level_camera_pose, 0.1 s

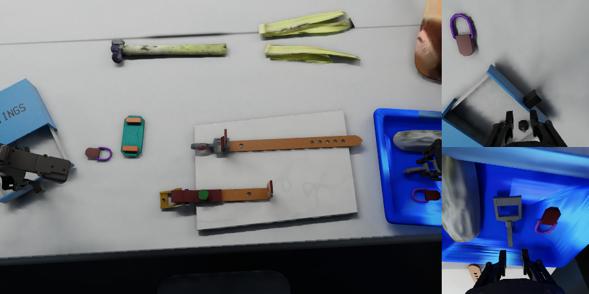R 439 789 185, -33 94 -5, 15 0 -99, 22. L -403 779 168, 0 100 0, -14 0 -99, 25. Camera 850, 0 96 28, 100 0 0
R610697296467594495515500401022 L399695292500600500486500401025

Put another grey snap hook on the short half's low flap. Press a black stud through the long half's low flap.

R609697297466594495515501401022 L395695292500600500504500400024
